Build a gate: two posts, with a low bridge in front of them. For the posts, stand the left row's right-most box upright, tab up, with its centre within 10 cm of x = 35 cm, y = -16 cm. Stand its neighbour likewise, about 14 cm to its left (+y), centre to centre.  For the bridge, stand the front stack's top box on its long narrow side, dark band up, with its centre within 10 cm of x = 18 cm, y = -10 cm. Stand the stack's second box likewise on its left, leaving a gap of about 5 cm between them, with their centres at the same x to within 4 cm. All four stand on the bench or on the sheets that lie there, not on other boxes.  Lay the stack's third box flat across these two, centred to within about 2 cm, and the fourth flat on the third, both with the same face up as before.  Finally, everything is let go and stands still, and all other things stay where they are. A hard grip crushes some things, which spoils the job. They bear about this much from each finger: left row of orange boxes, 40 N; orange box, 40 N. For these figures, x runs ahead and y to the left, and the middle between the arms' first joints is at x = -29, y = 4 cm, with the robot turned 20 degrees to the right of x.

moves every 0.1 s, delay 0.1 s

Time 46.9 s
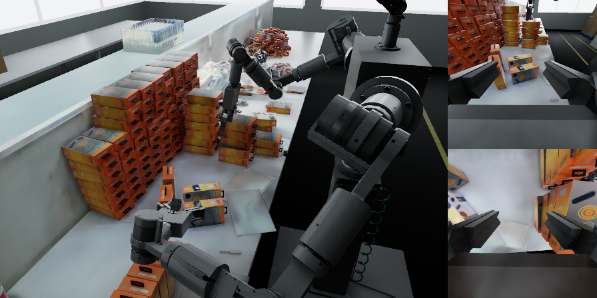C531 R499676586485598511538495592073e556640608 L467677452514537592599501484072e515630330

R501499504
hold
hold
R492512505
R484523510
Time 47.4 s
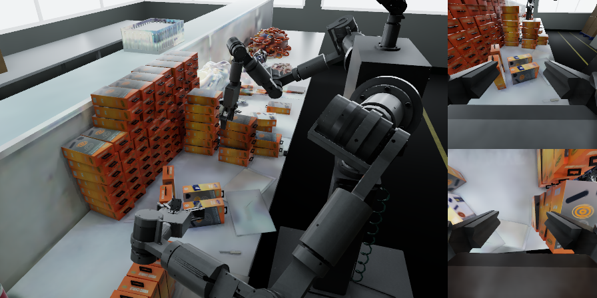C531 R498676588485598511539496592073e556640610 L467677452514537592599501484072e515630330

R480529513500501500500
R478533516
R488523518
R500511519500501500500
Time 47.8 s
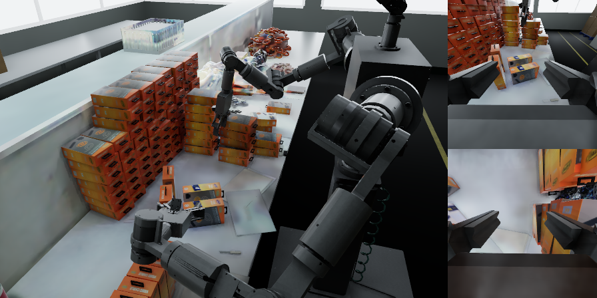C531 R490688595486598511540495592073e559641613 L467677452514537592599501484072e515630330

R505504519
R507501518
R507500517
R507500516
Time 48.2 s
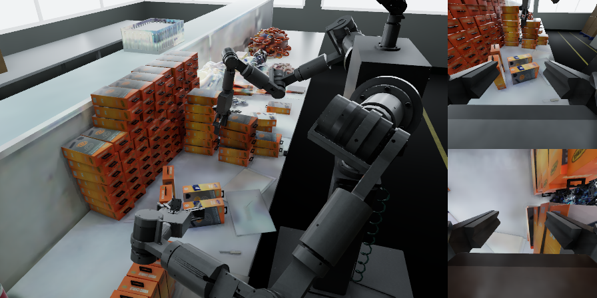C531 R492689601485598511540496591073e561643618 L467677452514537592599501484072e515630330

R507500516
R507501515
R502492505
R496482495
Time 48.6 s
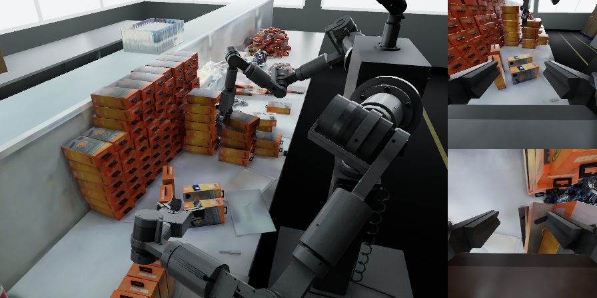C531 R495689607486598511540495591073e563643622 L467677452514537592599501484072e515630330

R497473495
R501467499499500500500
R511473505493499501500
R519481509487499503500
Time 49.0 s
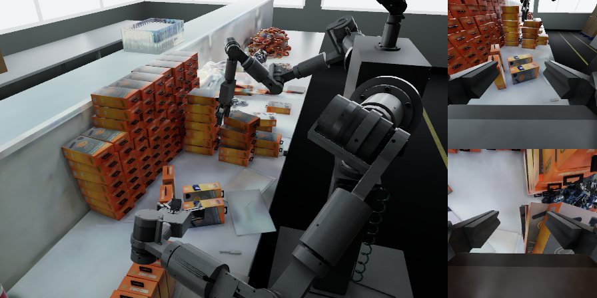C531 R495677606485599509540498592073e561639623 L467677452514537592599501484072e515630330

R535487517479498504500
R545487521472497505500
R552489525469497505500
R554488526468497506500
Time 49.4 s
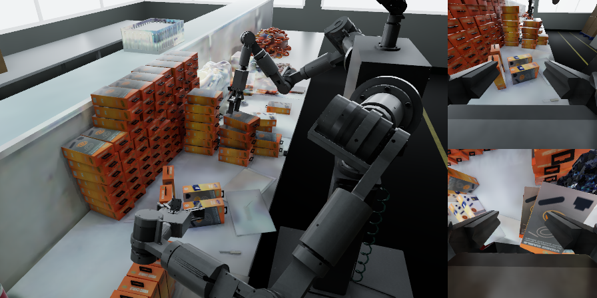C531 R513670614478592468534538586073e578645638 L467677452514537592599501484072e515630330

R547492523470498506500
R538496520474498505500e555509522
R524505515475500507500e550510512
R513514511476501509500
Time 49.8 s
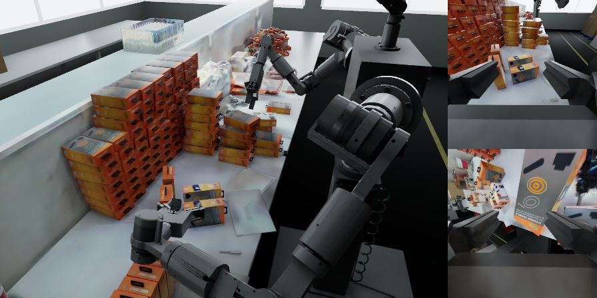C531 R528667622472572437527569567073e599651646 L467677452514537592599501484072e515630330

R508523512473503510500
R504527510470504512500
R502526510470505511500
R502525510472504511500
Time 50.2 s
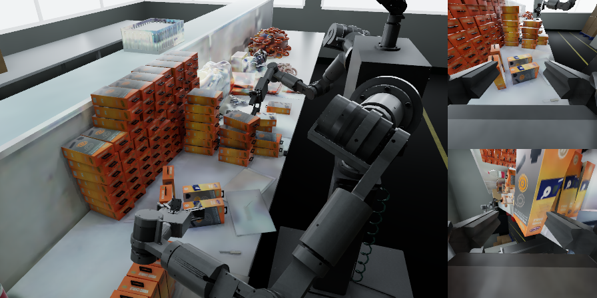C531 R531679628459530414512595528073e610654646 L467677452514537592599501484072e515630330

R501517508480503508500
R500510506487502504500
R500505504494501502500
hold
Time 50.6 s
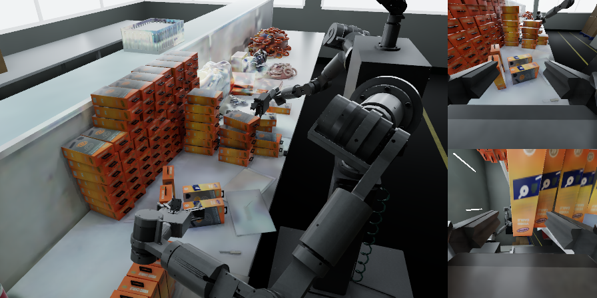C531 R532684630455507411504600506073e609651650 L467677452514537592599501484072e515630330

hold
hold
R494500492499501501500
R488500485498502501500
R488500483498502501500
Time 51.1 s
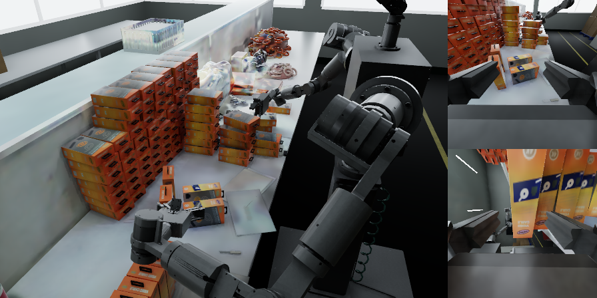C531 R530684629454506412503600505073e608652649 L467677452514537592599501484072e515630330

R490501484498502501500
R494500491498501501495
R498500498499500500495
R500500500500500500491
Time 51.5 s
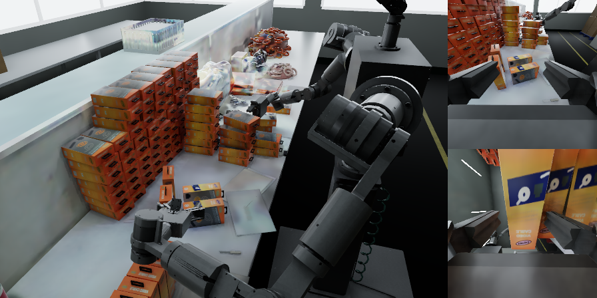C531 R526684623452503412503600502071e608655643 L467677452514537592599501484072e515630330

R501500500500500500491
R500500500500500500491
R500500500500500500491
R500500500500500500491
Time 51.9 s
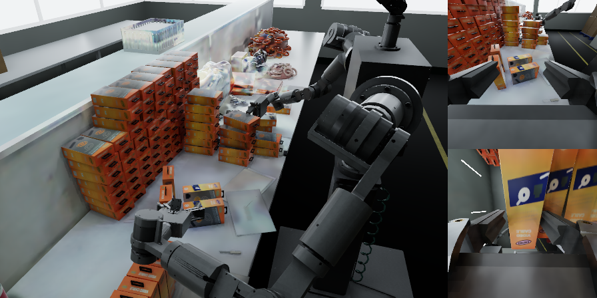C531 R526684623452503412503600502057e608655643 L467677452514537592599501484072e515630330

R500500500500500500491
R500500500500500500491
R500500500500500500491
R500500500500500500491
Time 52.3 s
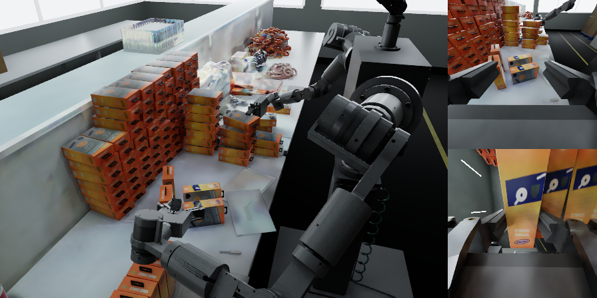C531 R526684623452503412503600502046e608655643 L467677452514537592599501484072e515630330

R500500500500500500491
R500500500500500500491
R500500500500500500495
R500500500500500500495
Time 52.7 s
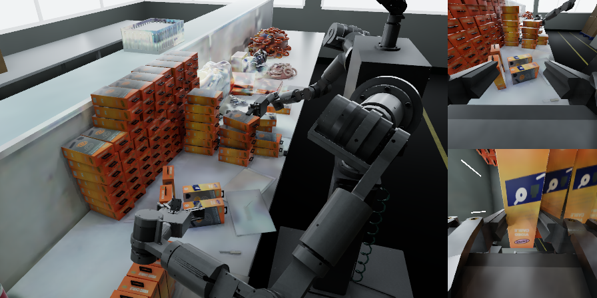C531 R526684623452503412503600502044e608655643 L467677452514537592599501484072e515630330

R500484500500500500495
R500467500500500500505
R501466500
R501473499
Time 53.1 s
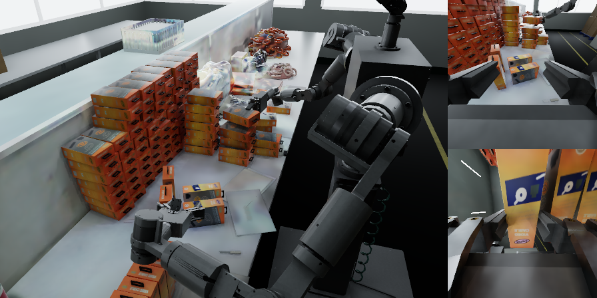C531 R526676624452504413503600503044e609657641 L467677452514537592599501484072e515630330

R500485499
R500496500
hold
hold
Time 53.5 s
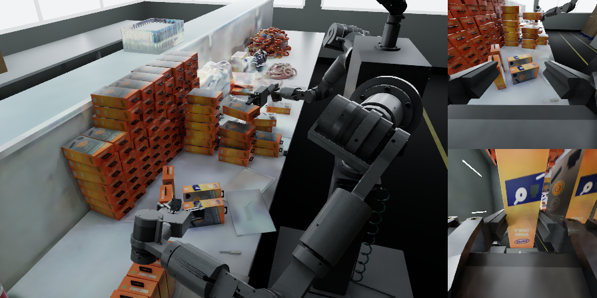C531 R526670624452504412503600503044e609658638 L467677452514537592599501484072e515630330

R495500487500502500500
R489500475500505500500
R482500459499507501500
R477499449499509501500
R476500444499509501500
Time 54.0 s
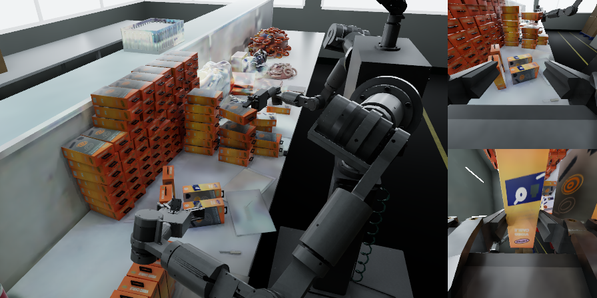C531 R520670611444503417502600502044e611664624 L467677452514537592599501484072e515630330

R475499440499509501500
R475499439499510501500
R474499442499511501500
R475499441499510501500
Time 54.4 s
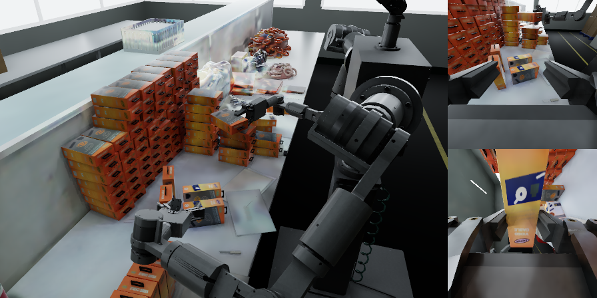C531 R509670587433502426501600501044e616669595 L467677452514537592599501484072e515630330

R474499439499510501500e519493441
R475499440498509500500e522490447
R475500443499510500500
R476501442499510501500
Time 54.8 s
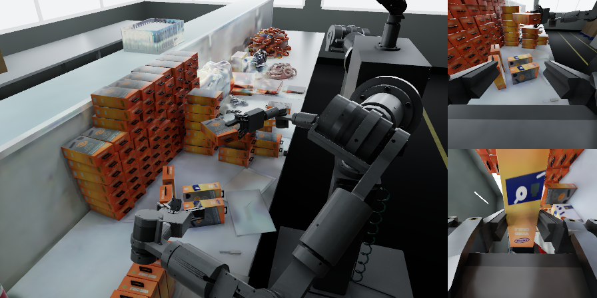C531 R498670562422501437501600500044e624666571 L467677452514537592599501484072e515630330

R476503439498509501500e537497490
R480513442499509500500e530500500
R482522446500509499500
R485529447499508499500
